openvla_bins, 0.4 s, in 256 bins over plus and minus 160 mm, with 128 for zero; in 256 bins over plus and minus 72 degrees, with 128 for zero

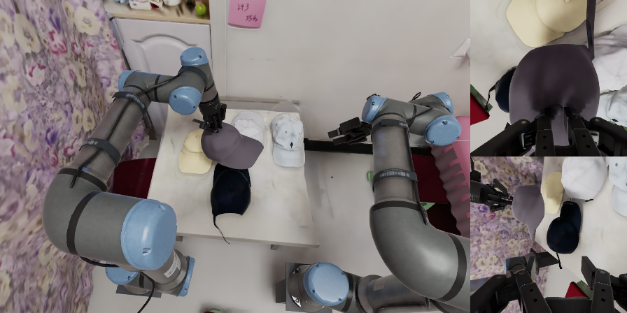R 331 -61 889, -84 28 47, 54 32 78, 60. L -63 -96 977, 17 59 79, 54 -73 43, 17. Camera 1082, 2 -50 -86

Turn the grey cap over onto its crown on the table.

104 139 147 119 103 130 154 183 175 98 127 113 85 1
